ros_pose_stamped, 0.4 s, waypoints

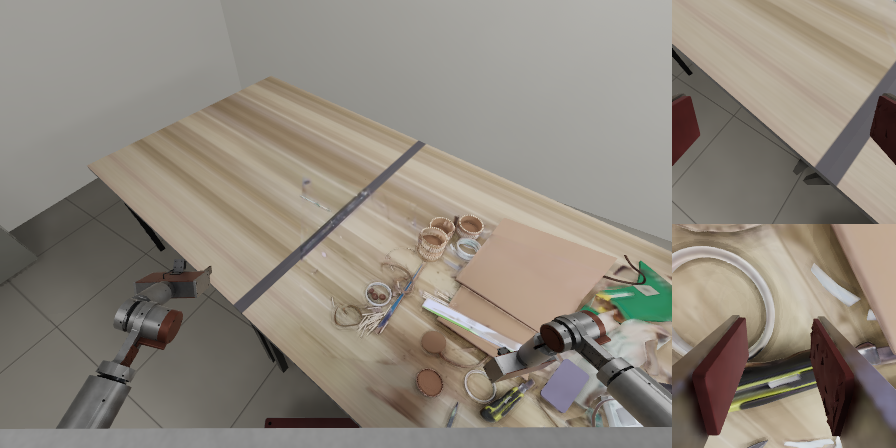R 316 -467 62, 0 -1 -100, 23 -97 1, 30. L 558 421 241, 75 1 -66, 2 -100 1, 84. Base. Camera 65 1 1042, 64 0 -77, 0 -100 -1
right_pose: {position: {x: 0.3164, y: -0.4666, z: 0.0624}, orientation: {x: 0.993, y: 0.118, z: -0.001, w: 0.004}}
right_gripper: {position: 0.0304}
left_pose: {position: {x: 0.5576, y: 0.4207, z: 0.2405}, orientation: {x: -0.912, y: -0.009, z: -0.410, w: 0.000}}
left_gripper: {position: 0.0840}
base: {forward: 0.0000, left: 0.0000, turn_left: 0.000}

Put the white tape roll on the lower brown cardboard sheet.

right_pose: {position: {x: 0.3113, y: -0.4623, z: 0.0179}, orientation: {x: 0.993, y: 0.117, z: -0.001, w: 0.003}}
right_gripper: {position: 0.0309}
left_pose: {position: {x: 0.5574, y: 0.4210, z: 0.2405}, orientation: {x: -0.912, y: -0.009, z: -0.410, w: 0.000}}
base: {forward: -0.0001, left: 0.0000, turn_left: 0.000}
